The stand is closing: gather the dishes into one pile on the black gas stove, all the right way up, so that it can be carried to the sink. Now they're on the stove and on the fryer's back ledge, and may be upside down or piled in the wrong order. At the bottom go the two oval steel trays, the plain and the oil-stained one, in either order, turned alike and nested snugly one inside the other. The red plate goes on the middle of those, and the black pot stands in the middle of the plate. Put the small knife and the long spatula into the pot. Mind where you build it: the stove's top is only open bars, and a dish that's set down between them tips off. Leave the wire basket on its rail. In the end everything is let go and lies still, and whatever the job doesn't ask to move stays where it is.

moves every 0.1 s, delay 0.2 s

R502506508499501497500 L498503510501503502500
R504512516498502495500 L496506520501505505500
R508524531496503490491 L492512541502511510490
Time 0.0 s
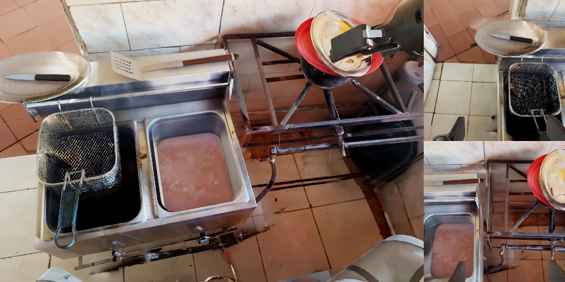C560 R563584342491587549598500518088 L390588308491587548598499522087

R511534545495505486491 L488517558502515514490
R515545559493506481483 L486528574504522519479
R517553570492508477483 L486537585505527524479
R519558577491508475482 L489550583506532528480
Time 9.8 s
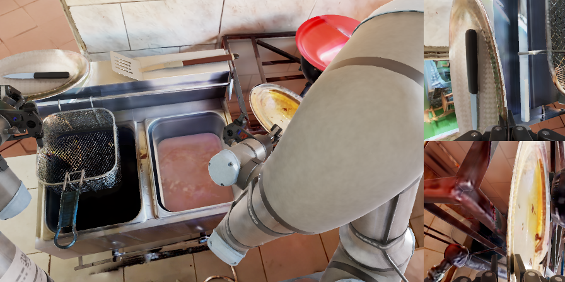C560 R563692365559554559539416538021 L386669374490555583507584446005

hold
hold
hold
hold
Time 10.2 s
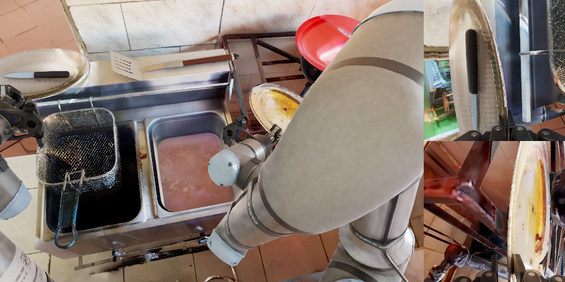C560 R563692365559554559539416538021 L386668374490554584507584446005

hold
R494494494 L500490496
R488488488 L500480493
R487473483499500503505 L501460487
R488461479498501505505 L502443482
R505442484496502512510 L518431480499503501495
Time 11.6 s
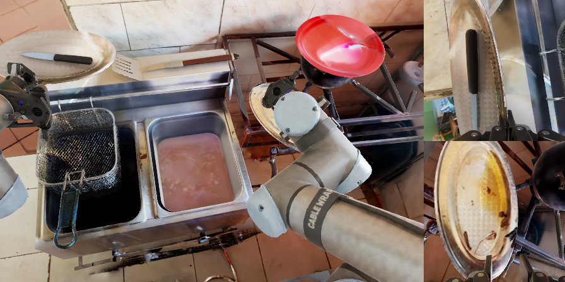C560 R582657362530586542574451546035 L417644370509556583493583445005

R583459509488505544500 L614498509500525502495
R569468507491505536500 L614500509499525502495
R555476506493504529500 L614501508499525502495
R537484504495503519500 L614503507499525502495
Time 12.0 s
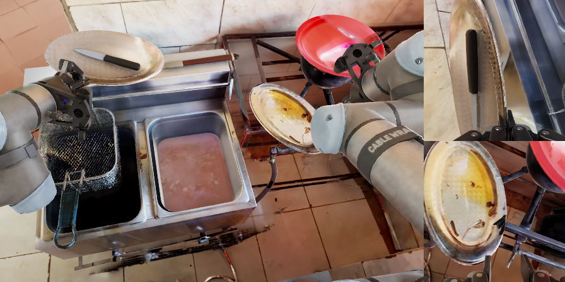C560 R599648364502595531587483546036 L440643372523556580482583447005

R523490502497502512500 L614505506499525501495
R512495501499501506500 L614508505499525501495
R506498500499500503500 L614510504499525501495
R503499500 L614513503499525502495
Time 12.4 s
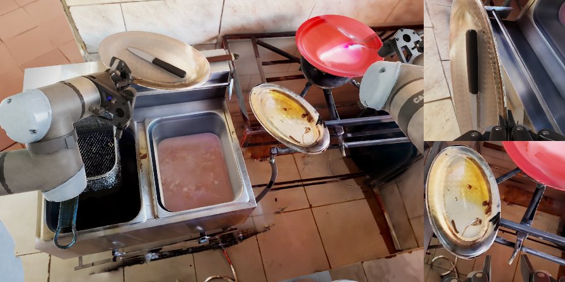C560 R608644365487595528590499544036 L471644375540557572469582452005

L614515501499525502495
L613518499499525502495
L613521498499525502495
L612524496499525502495
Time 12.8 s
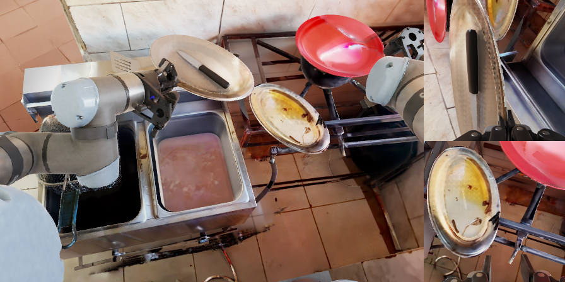C560 R609644365486595527590500545036 L495647376551558563460581458005

L611527495499525502495
L611529494499525501495
L610531493499525501495
L606538495499524501495
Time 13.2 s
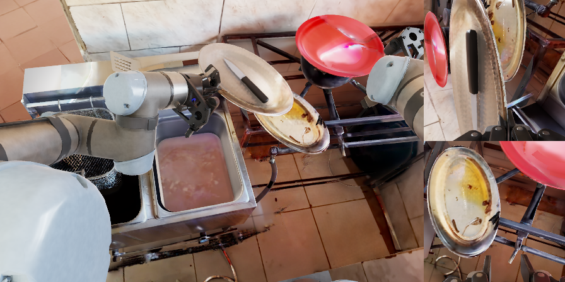C560 R609644365486595527590500545036 L521653376562560551450580467005

L602545497499523501495
L580555503499517501495
L560562507500512501495
L539558509500507501495
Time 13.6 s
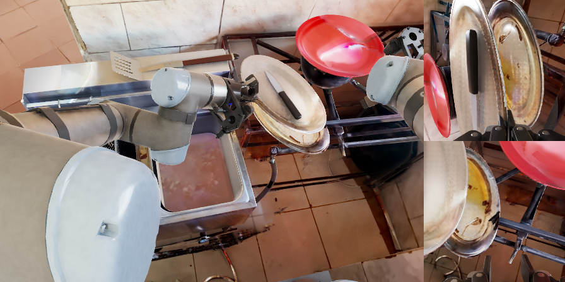C560 R609644365487595527590500545036 L546662375571560537444580476005

L524550509500504501495
L514535507
L508522504
L504512502
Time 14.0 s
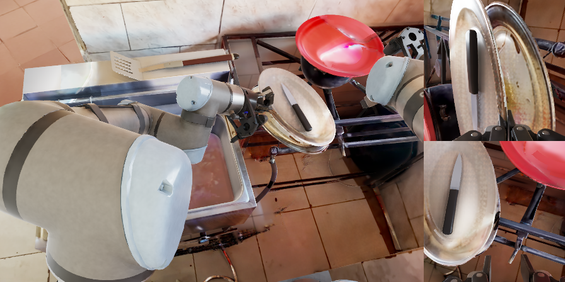C560 R609644365487595527590500545036 L556676378572561533442579480005

L502506501
L501503500
hold
hold
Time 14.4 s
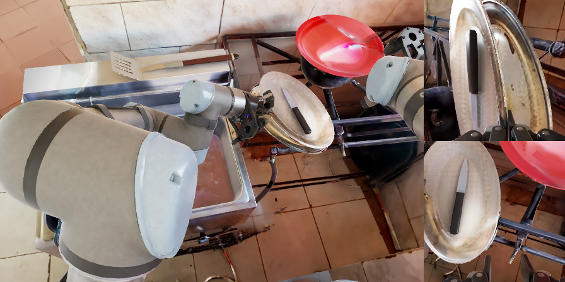C560 R609644365487595527590500545036 L556678378572561533442579480005

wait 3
L499506500500497499495
L498512499500495499495
L497519499500493499495
L497525498500493500495
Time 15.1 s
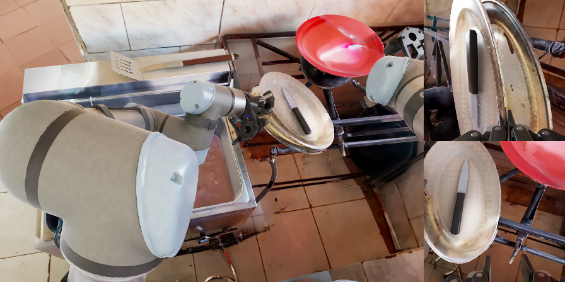C560 R609644365487595527590500545036 L556679378572561534443579480005

L497524498500495500495
L498521498500496500495
L499515499
L499510499
